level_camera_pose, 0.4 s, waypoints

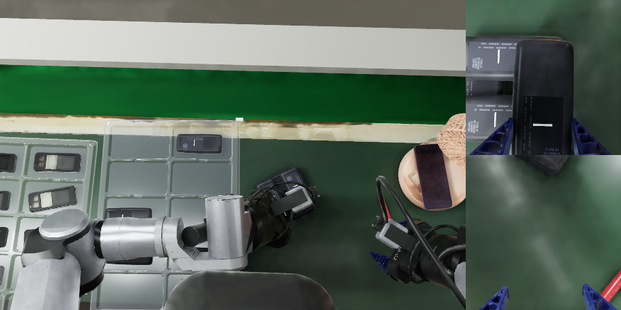R 306 1010 53, -43 87 25, 50 0 87, 57. L 112 1051 116, 48 85 24, 45 0 -89, 47. Camera 1125, 0 97 23, 100 0 0
R576752263457587525550500587057 L528763279548585524545500411047

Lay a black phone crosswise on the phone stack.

R576752263456587525550500587057 L531768282547585525546500411036
